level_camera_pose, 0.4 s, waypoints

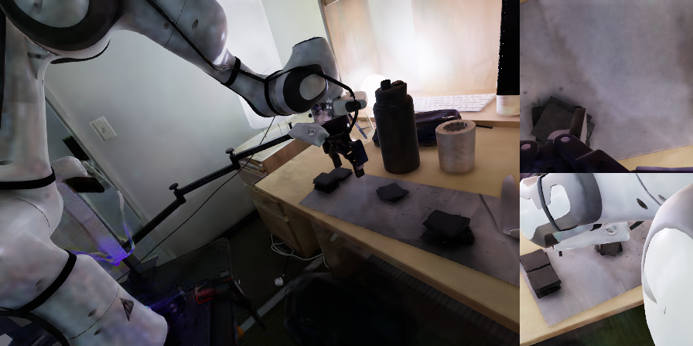R 105 381 616, 2 100 -2, -36 3 93, 88. Camera 457, -18 42 89, 92 38 0
R526595404502600498464503593088

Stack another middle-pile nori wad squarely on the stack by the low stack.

R544603390500600499508501600088
